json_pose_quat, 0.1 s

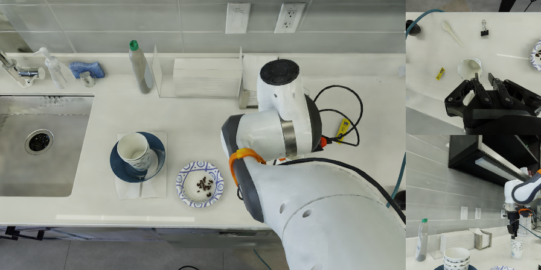R 537 -99 145, 3 -24 -97, -12 96 -24, 32. Camera 204 112 852, 45 1 -89, 2 -100 -1
{"arm": {"position": [0.537, -0.099, 0.145], "rotation": [0.007, -0.059, 0.991, -0.123], "gripper": 0.032}}

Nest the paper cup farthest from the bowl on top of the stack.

{"arm": {"position": [0.535, -0.103, 0.129], "rotation": [0.005, -0.059, 0.991, -0.123]}}
